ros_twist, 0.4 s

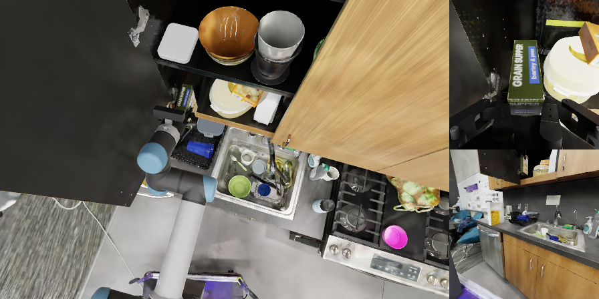R 788 107 861, 82 -1 -58, -2 -100 0, 32. Camera 444 -122 1686, 26 6 -96, 20 -98 -1

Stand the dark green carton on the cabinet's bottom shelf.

twist: {linear: {x: 0.232, y: -0.002, z: -0.048}, angular: {x: 0.00, y: 0.00, z: 0.00}}
gripper: {position: 0.000}
